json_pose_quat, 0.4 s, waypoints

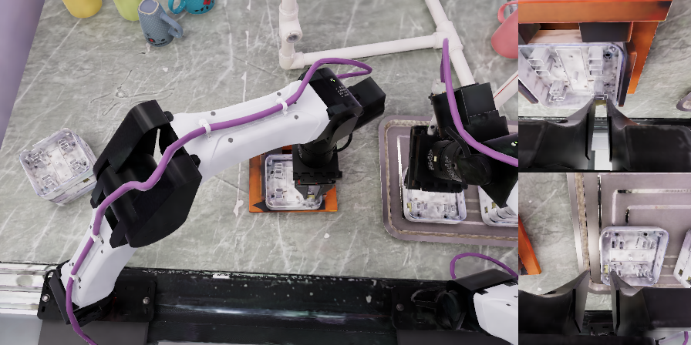R 214 -251 82, 39 -1 -92, -5 -100 -1, 30. L 200 -68 47, -3 -1 -100, 2 -100 1, 16. Camera -2 7 706, 34 3 -94, 3 -100 -2
{"right": {"position": [0.214, -0.251, 0.082], "rotation": [0.001, 0.980, -0.025, 0.199], "gripper": 0.030}, "left": {"position": [0.200, -0.068, 0.047], "rotation": [0.007, 1.000, 0.012, -0.016], "gripper": 0.016}}

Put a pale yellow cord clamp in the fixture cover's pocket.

{"right": {"position": [0.213, -0.251, 0.082], "rotation": [0.005, 0.980, -0.022, 0.196]}, "left": {"position": [0.191, -0.066, 0.036], "rotation": [0.001, 1.000, 0.014, -0.019], "gripper": 0.010}}
